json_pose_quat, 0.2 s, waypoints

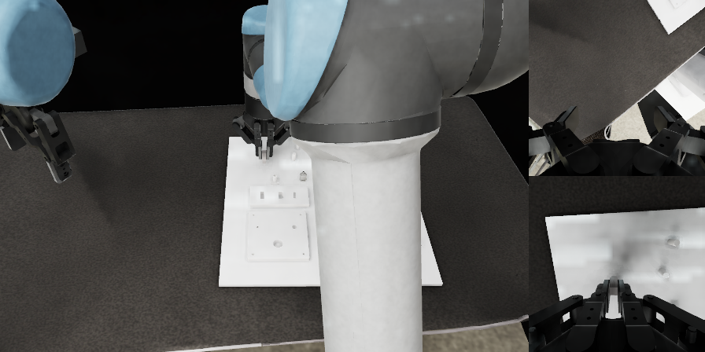R 607 -45 46, -1 1 -100, -12 -99 0, 9. L 326 254 311, 1 2 -100, -66 -75 -2, 85. Camera -117 6 717, 69 -5 -72, -7 -100 0
{"right": {"position": [0.607, -0.045, 0.046], "rotation": [0.002, -0.998, 0.062, 0.004], "gripper": 0.009}, "left": {"position": [0.326, 0.254, 0.311], "rotation": [0.009, -0.936, 0.352, -0.001], "gripper": 0.085}}

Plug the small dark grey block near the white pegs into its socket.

{"right": {"position": [0.522, -0.038, 0.055], "rotation": [0.050, -0.997, 0.041, 0.042], "gripper": 0.000}}
